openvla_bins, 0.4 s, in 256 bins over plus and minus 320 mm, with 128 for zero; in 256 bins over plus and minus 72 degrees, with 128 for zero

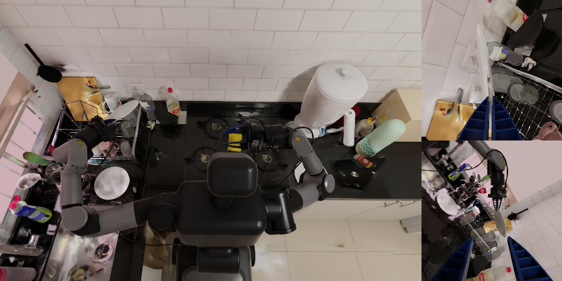R 61 -11 975, -100 6 7, -9 -86 -50, 46. L -469 -92 1120, 26 -47 84, 37 85 37, 3. Camera 1271, 2 -48 -88

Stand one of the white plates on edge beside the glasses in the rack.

128 128 128 128 128 128 116 119 112 125 125 130 119 0
